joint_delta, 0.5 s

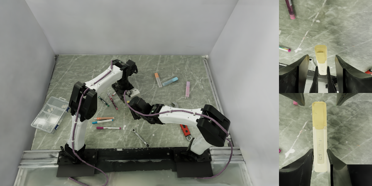R joints 59 91 51 -10 19 20, 232 3 88, 60 37 -71, 52 -85 0, 23. L joints -35 122 106 -75 0 -67, 308 48 106, 1 -1 -100, 53 -85 1, 46. Camera -179 18 968, 52 -4 -85, -3 -100 3

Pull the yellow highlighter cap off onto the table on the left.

R499504502496502502477 L478498425557505468499
